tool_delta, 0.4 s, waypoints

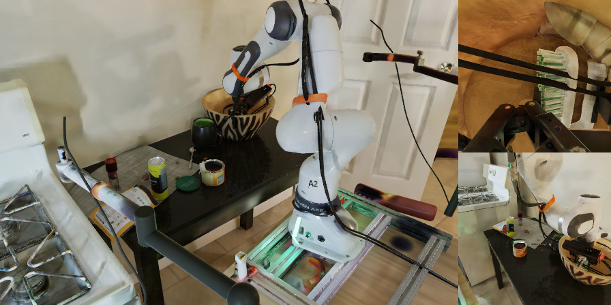R 50 794 1546, 1 98 18, -60 15 -79, 61. Camera 859, 0 52 85, 100 0 0

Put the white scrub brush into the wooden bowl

R486494502504496501460
